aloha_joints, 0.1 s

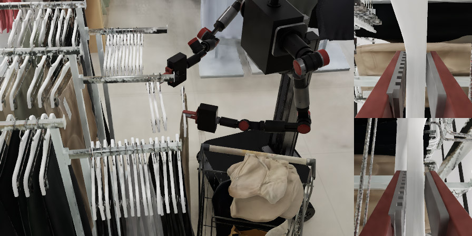R joints 152 -115 -126 -52 -20 30 -52, 669 140 1195, 88 47 0, 0 0 100, 13. L joints -77 -84 120 -96 39 -9 53, 545 150 970, 80 -59 0, 0 0 -100, 13. Torso joints 647. Base. Head 0 32. Camera 1111 1710 2384, -24 -72 -66, -95 32 0
[-1.352, -1.471, 2.098, -1.677, 0.679, -0.162, 0.924, 0.18, 2.655, -2.004, -2.195, -0.903, -0.342, 0.519, -0.900, 0.18, 0.647, 0.000, 0.000, 0.000, 0.000, 0.557]

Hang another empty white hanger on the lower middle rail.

[-1.352, -1.471, 2.098, -1.677, 0.679, -0.162, 0.924, 0.00, 2.613, -2.013, -2.149, -0.886, -0.380, 0.470, -0.926, 0.00, 0.647, 0.000, 0.000, 0.000, 0.000, 0.556]
